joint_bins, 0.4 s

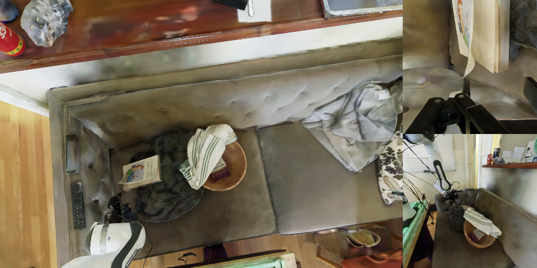R joints 60 52 -9 -119 -118 152 72, 382 360 -98, 62 0 -78, -77 -18 -61, 63. Camera 450 3 1028, 15 -3 -99, -16 -99 0

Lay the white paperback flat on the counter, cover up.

129 136 128 133 117 127 130 183
